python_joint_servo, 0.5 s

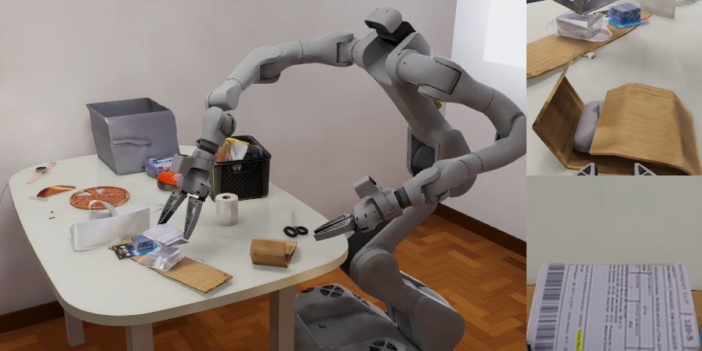R joints 38 -5 -108 -53 119 -37 -23, 712 92 94, 50 26 -83, 47 -88 1, 99. L joints 115 13 -29 -143 -16 17 -33, 331 249 87, 79 -39 -48, -44 -90 0, 20. Camera 1025 1683 841, -32 -88 -34, -94 34 0
right.servo_j([0.660, -0.084, -1.894, -0.924, 2.074, -0.643, -0.398])
right.gripper.move(0.099)
left.servo_j([2.015, 0.230, -0.502, -2.495, -0.287, 0.292, -0.575])
left.gripper.move(0.020)

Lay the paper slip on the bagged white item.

right.servo_j([0.625, -0.065, -1.904, -0.886, 2.051, -0.623, -0.371])
right.gripper.move(0.095)
left.servo_j([1.976, 0.294, -0.511, -2.417, -0.289, 0.262, -0.636])
left.gripper.move(0.000)
